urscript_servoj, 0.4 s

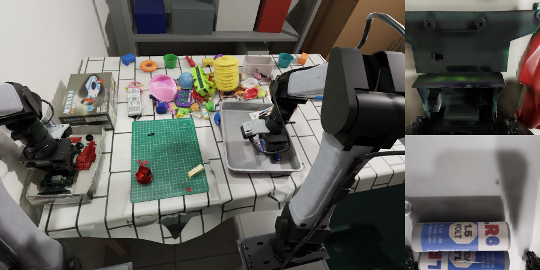R joints -14 106 63 -46 0 -101, 307 -310 16, 1 -1 -100, 100 -8 1, 71. L joints 16 108 68 -50 0 19, 314 319 23, -1 0 -100, -7 -100 0, 51. Camera -67 27 578, 61 -18 -77, -20 -98 7
servoj([-0.2521, 1.8547, 1.1070, -0.8071, -0.0050, -1.7582]) # right
rq_move(63) # right
servoj([0.2727, 1.8927, 1.1857, -0.8682, -0.0042, 0.3392]) # left
rq_move(115) # left

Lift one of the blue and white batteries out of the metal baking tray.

rq_move(145) # right
servoj([0.2726, 1.8854, 1.1846, -0.8646, -0.0078, 0.3400]) # left
rq_move(116) # left
